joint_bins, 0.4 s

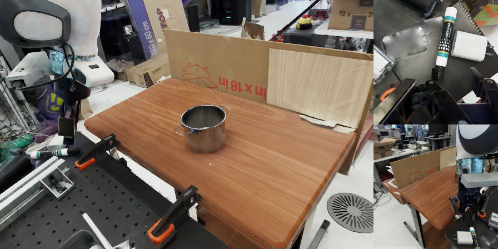R joints 16 14 14 -151 37 152 28, 287 229 29, -31 23 -92, 53 85 4, 44. Camera 174 -361 358, 53 65 -55, 72 -68 -12

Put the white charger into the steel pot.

141 124 128 130 88 129 125 152
